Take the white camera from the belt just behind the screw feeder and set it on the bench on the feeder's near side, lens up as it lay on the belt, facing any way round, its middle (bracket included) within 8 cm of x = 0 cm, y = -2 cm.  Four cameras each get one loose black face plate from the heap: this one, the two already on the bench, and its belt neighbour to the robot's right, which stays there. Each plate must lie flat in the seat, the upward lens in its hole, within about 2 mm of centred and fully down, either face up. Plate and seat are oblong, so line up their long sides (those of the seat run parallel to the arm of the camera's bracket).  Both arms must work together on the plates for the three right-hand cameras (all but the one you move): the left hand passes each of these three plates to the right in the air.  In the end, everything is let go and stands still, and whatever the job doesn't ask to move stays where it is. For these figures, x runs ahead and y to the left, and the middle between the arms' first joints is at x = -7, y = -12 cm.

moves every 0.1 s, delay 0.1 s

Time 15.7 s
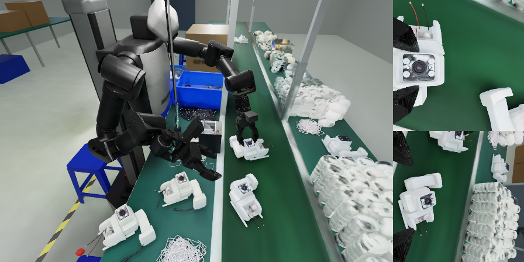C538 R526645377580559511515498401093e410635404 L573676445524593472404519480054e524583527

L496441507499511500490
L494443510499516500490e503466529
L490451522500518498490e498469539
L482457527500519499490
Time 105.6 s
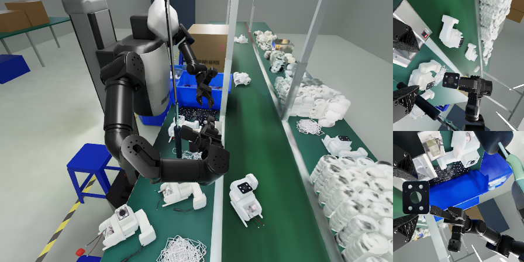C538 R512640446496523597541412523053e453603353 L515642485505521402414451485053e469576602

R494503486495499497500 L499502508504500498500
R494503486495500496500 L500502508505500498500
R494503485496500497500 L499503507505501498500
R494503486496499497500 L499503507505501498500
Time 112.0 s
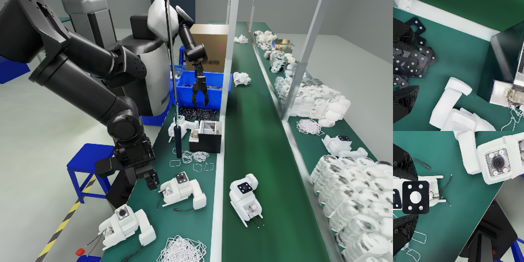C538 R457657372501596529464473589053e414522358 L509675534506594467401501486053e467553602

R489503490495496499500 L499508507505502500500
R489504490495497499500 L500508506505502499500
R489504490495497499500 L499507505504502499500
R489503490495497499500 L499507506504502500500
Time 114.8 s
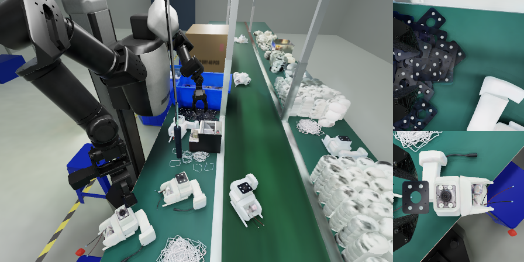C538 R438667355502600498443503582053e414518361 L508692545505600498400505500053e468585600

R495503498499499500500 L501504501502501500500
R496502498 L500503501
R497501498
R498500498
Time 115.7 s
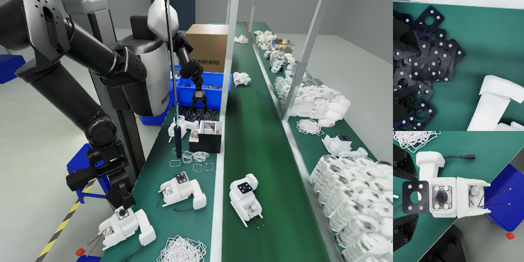C538 R436668354502600496442505581053e414518360 L508694545505600499400505500053e468588600

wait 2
R496504498
R493508495
R490510494
R490510494
R490509494
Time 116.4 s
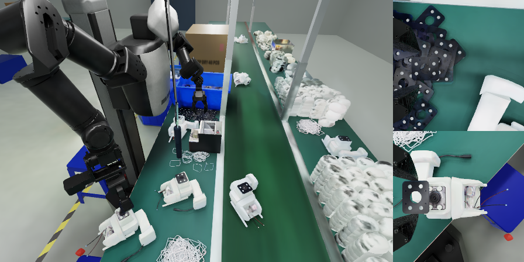C538 R434671352503600496442505581053e414520359 L508694545505600499400505500053e468587600

R491508495
R492508495499500501500
R493507496
R494506497
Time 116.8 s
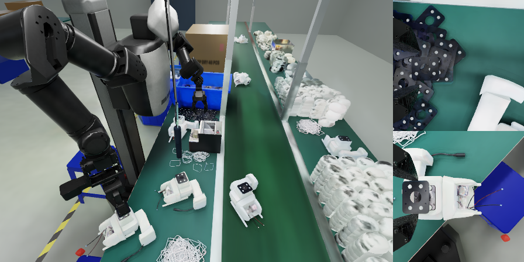C538 R431674350502600496442505581053e414523357 L508694545505600499400505500053e468588600

R496504498 L501503500
R498503500 L501506500501500499500
R500502500 L500507498
R500502500 L498507497
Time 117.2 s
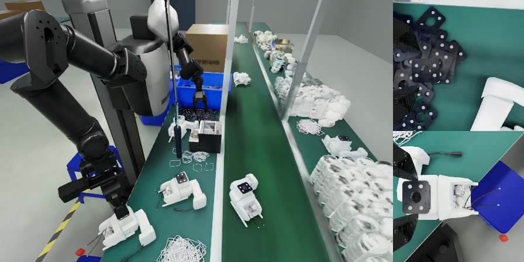C538 R429675349502600495442505581053e414524356 L509695545506600500400506501053e468589599

L500506499501500500500
R500502500 L500505499
L499505498500499499500
R499502500 L500505499
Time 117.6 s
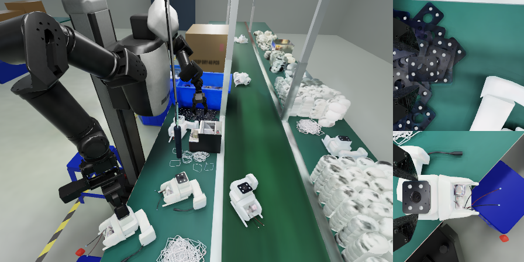C538 R430676349502600496442505581053e414525356 L509697545507600501400507500053e467592598

R499502499 L498506499
L499506499501500500500
R500501500 L499506499
R500502500 L499505497
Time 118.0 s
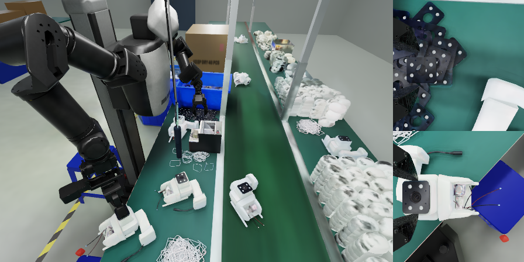C538 R429676349502600495442505581053e414525355 L509699545507600502400507500053e467593598

R500502500 L501505499500500499500
L500505498
R500501499 L498504499
L498502499
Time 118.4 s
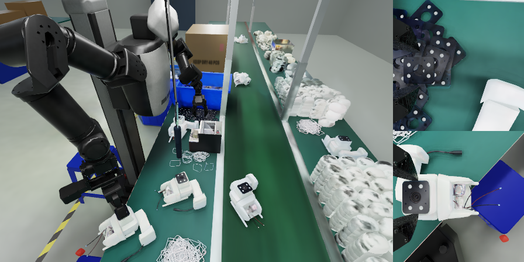C538 R429677349502600495442505581053e415526355 L509701545508600503400508500053e467595597

hold
hold
hold
hold
hold
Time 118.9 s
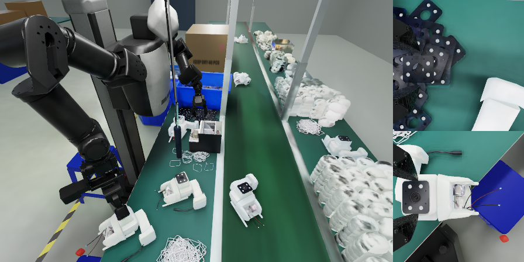C538 R429677349502600495442505581053e414526355 L509702545508600503400508500053e467595597

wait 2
R500500500500501500514 L501500499501500499485
R500500500500501500512 L501500499501500499485
R500500500500500500509 L498500498500500500489
L500500500500500500494
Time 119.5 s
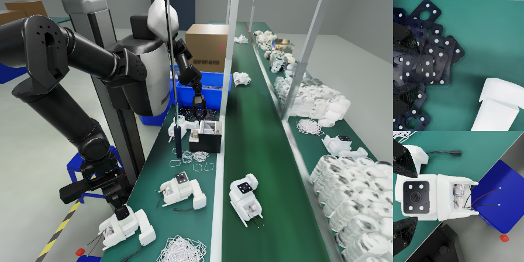C538 R429677349502600495442505582063e414526355 L509702545509600503400509500044e467596597

L501500501500500500494
L501500502500500500494
L500500501501500500504
hold
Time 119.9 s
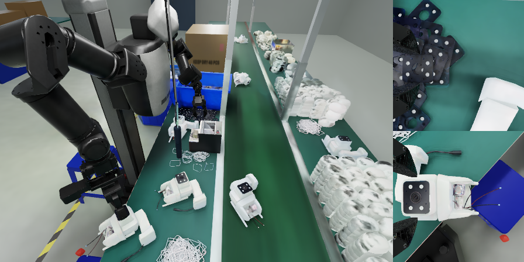C538 R429677349502600495442505582064e414526355 L509702545509600503400509500044e467596597

hold
hold
hold
hold
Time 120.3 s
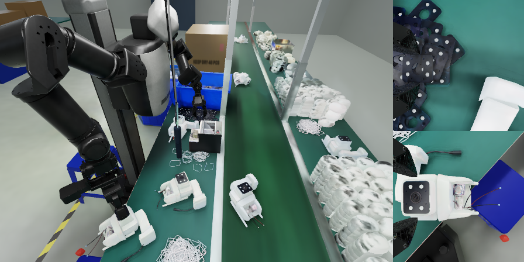C538 R429677349502600495442505582064e414526355 L509702545508600503400508500044e467596597

hold
hold
hold
R500499500 L500494500498498500500
R500498500 L501488500497496501500
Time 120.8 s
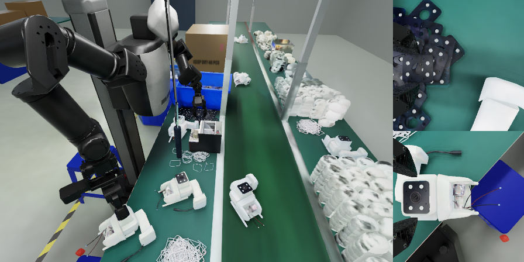C538 R429677349502600495442505582064e414526355 L508701545508600503400508499044e467596597

R500497501 L503484502497496501500
R500498501 L503488501498497500500
R500497501 L502488501495493501500
R501496501 L500487500490489503500
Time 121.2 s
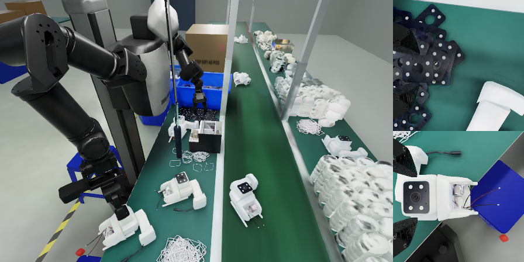C538 R429676349502600495442505582064e414525355 L508697544506600498400505493044e467591599

R501497501 L507488504494492501500
R501496502 L508488506495491502500
R500495502 L500488500491488505500
R501496501 L507489506495492501500
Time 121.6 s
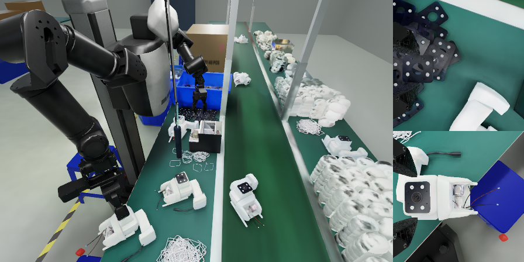C538 R429675349502600495443505582064e414524356 L507692542501599485403497478044e467580601

R501496501 L505490507496492502500
R501494501 L497488501492489506500
R501495501 L502491506496492504500
R501495501 L500492507496492504500
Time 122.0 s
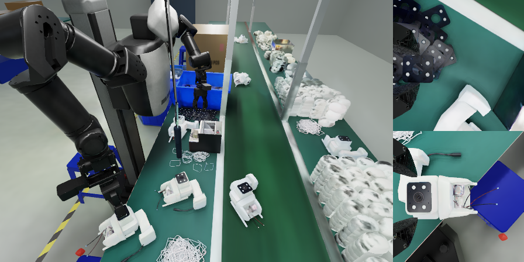C538 R429673349501600495443505582064e414522358 L508687542498597475407489465044e473564602

R501495502 L496489498492489506500
R501496501 L498491505496491505500
R501496502 L496492502498491505500
R501494502 L494490498497489505500
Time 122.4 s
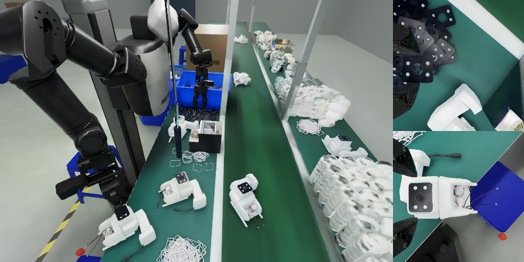C538 R429671349502600495443505582064e414521359 L506683541495594467414479454044e474555600

R501495501 L496490498497490504500
R501495501 L494491499501489504500
R501494501 L493491498504487503500
R501494501 L493491496504490502500
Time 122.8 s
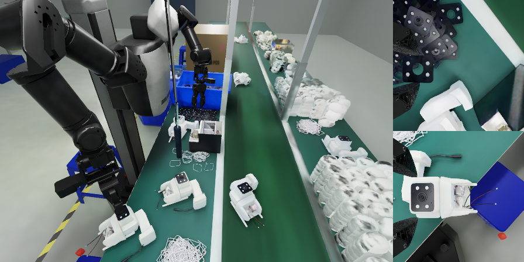C538 R429669349502600495443505582064e414519360 L504679540495593465425473440044e474551600

R501494501 L492492496504490503500
R501494502 L491492495504488503500
R501495501 L492491495504489502500
R501495501 L490492495504490501500
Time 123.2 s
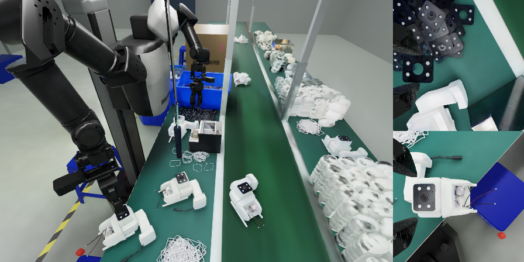C538 R429667349502600495443505582064e414517362 L500676538497595470437474427044e473549600

R501494501e506493504 L490493494504489501500
R500493502e506492505 L488493494504488502500
R499494501 L488493494503489502500
R500495501 L487494494503490501500
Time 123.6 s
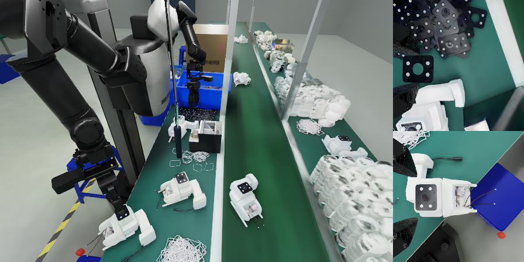C538 R429665349502600495442505582064e415514364 L496673536499597475451478416044e472546599

R501495501 L487494495503490501500
R501495502 L488495495502492502500
R501496502 L489496495502495501500
R501497501 L488496494501497500500
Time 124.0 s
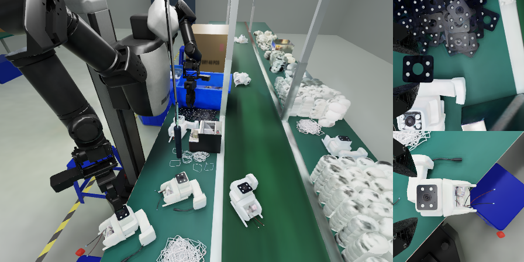C538 R429663349502600495443505582064e415513365 L492671533501598478463480409044e471543599

R501497501 L486496493501497501500
R501497501 L487496494501497501500
R501497501 L487496493500497500500
R501497501 L487496494
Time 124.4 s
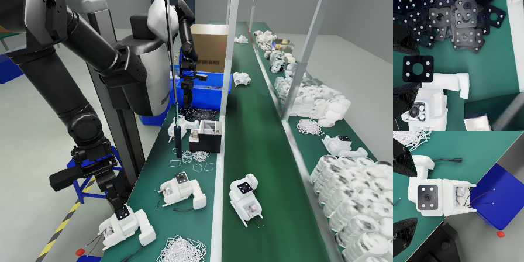C538 R429662349502600495443505582064e415512366 L487670531502598479467481408044e471543598

R501497501 L487497495501498501500
R501498502 L493498497
R501499502 L493500496
R501498501 L492501495
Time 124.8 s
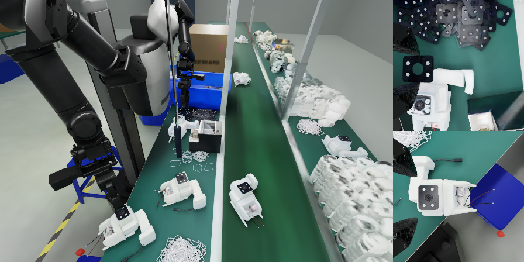C538 R429661349502600495443505582064e415511367 L483669529502598480469482407044e471542598

R501498501 L490502495
R501498501 L491502495
R501498501 L491501496
R501498501 L492501496
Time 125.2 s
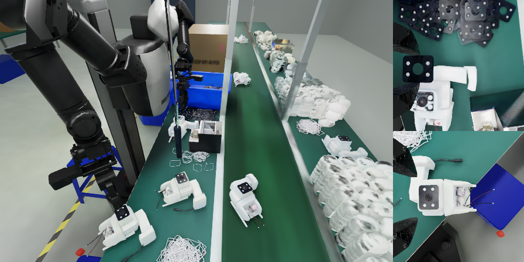C538 R429661349502600495443505582064e415511368 L481669527502598480469482407044e471544599

R501499501 L493501497
R501499502 L494501497
R501499502 L494501497
R501499501 L494501497
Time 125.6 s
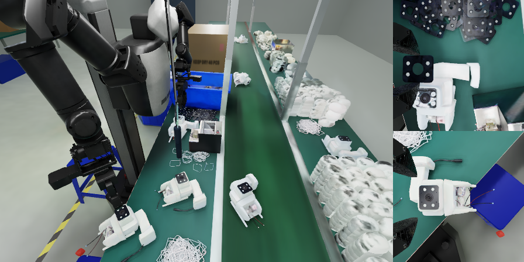C538 R429660349502600495443505582064e415510368 L479669526502598480469482407044e471546599

R500499501 L494501497
R500499500 L494501497
R500499500e505498500 L494501497
R500499500e505498501 L494501497
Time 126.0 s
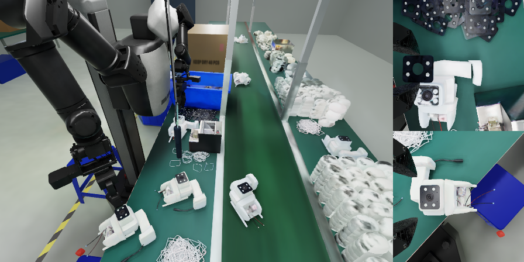C538 R429660350502600495442505582064e415510368 L477670525502598480469482407044e471547600

R499498499 L494501497
L494501497
L494501498
L495501498
